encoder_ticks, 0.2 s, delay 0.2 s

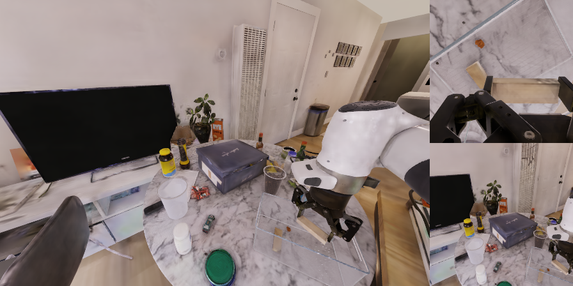R joints 37 -2 -10 -163 -1 162 -50, 313 166 131, -2 0 -100, -97 22 2, 75. Camera 331 530 527, 65 -61 -44, -69 -72 -3
2471,2028,1934,189,2037,3888,1485,75

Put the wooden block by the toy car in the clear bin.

2374,2267,2052,212,2177,4117,1327,35
